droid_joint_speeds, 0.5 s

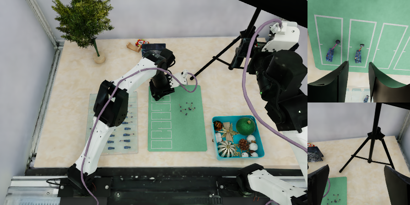R joints 21 56 78 -28 24 4, 315 -265 424, 99 -7 -11, -8 -100 -4, 86. L joints -35 142 128 -68 10 46, 399 21 33, 0 -23 -97, -99 -14 4, 34. Camera -155 16 959, 49 2 -87, 0 -100 -2

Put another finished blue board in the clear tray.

[0.00, 0.00, 0.00, 0.00, 0.00, 0.00, 0.00, 0.00, 0.00, 0.00, 0.00, 0.00, 0.00, 0.61]
